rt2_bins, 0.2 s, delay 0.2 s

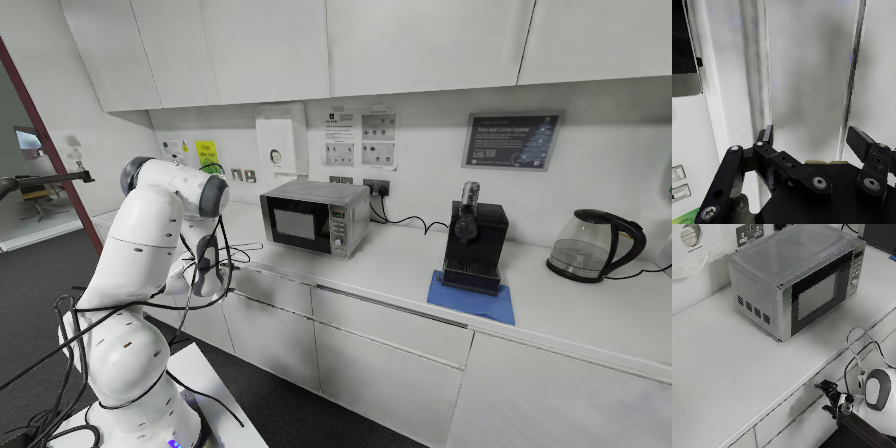R 411 424 -85, 81 25 -53, -51 -14 -85, 87. Camera 43 -552 594, 66 63 -41, 68 -74 -4

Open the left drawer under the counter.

0 128 128 128 128 127 129 1
